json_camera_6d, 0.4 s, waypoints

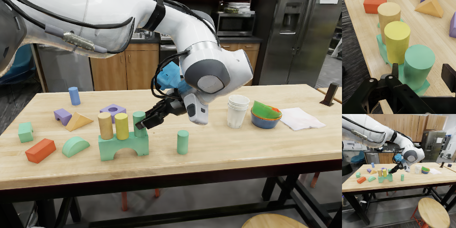R -85 19 684, -77 41 48, 28 -47 84, 63. Camera 487, 3 -87 -50
{"arm": {"position": [-0.085, 0.019, 0.684], "rotation": [-0.571, -0.781, -0.251, 0.275, -0.471, 0.838], "gripper": 0.063}}

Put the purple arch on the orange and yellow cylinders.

{"arm": {"position": [-0.087, 0.017, 0.681], "rotation": [-0.571, -0.781, -0.252, 0.275, -0.471, 0.838], "gripper": 0.087}}
